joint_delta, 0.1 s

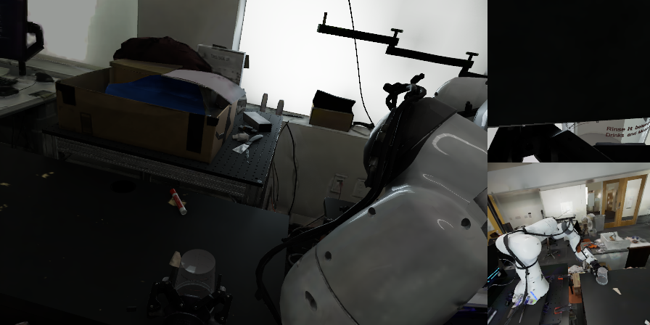R joints 60 82 -24 -79 -36 85 149, 478 95 66, 8 -100 5, 100 8 0, 88. Camera 397 576 566, 6 -90 -44, -98 -14 16

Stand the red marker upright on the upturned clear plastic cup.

R508466498467497506495500
